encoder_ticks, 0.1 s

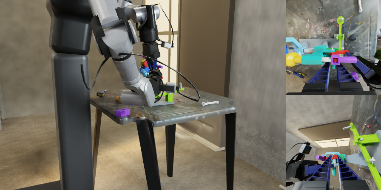R joints -17 -34 64 -57 -32 -65 10, 352 -84 135, 75 65 14, 2 19 -98, 21. L joints -81 21 -77 -92 62 85 1, 332 -38 154, 20 3 -98, -4 -100 -4, 21. Camera -218 -1180 325, 39 90 -22, 92 -40 0
1852,1661,2775,1397,1680,1314,2156,21,1127,2286,1174,1005,2754,3018,2063,21

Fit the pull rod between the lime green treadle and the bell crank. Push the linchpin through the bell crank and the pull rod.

1873,1646,2779,1401,1686,1283,2158,21,1106,2299,1195,970,2778,3050,2048,20
